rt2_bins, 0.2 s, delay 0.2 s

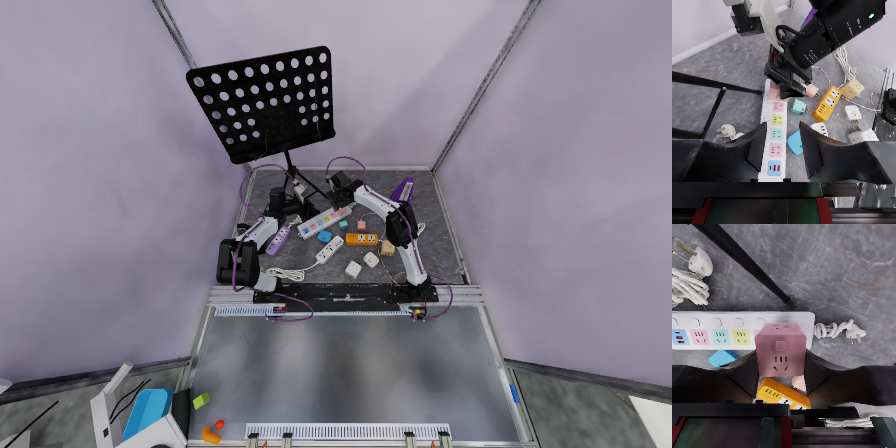R 425 21 88, 42 27 -87, 55 -84 0, 59. L 359 136 170, 49 -81 -33, -80 -57 21, 49. Camera -151 35 941, 48 0 -88, 0 -100 -1

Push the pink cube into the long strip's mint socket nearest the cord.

0 128 128 129 128 129 128 122 128 128 128 128 128 128 116
